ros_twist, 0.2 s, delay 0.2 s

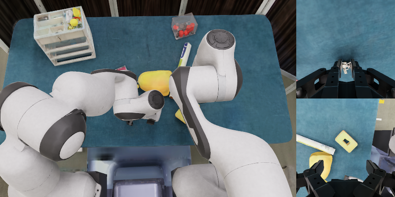R 329 -241 296, 0 -1 -100, -100 -4 1, 85. L 319 28 23, 12 35 -93, -95 31 -1, 18. Camera -4 -40 1169, 32 -2 -95, -5 -100 1

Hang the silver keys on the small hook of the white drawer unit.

right_twist: {linear: {x: 0.000, y: 0.000, z: 0.000}, angular: {x: 0.00, y: 0.00, z: 0.00}}
right_gripper: {position: 0.085}
left_twist: {linear: {x: 0.001, y: 0.008, z: 0.060}, angular: {x: 0.01, y: 0.02, z: -0.03}}
left_gripper: {position: 0.000}
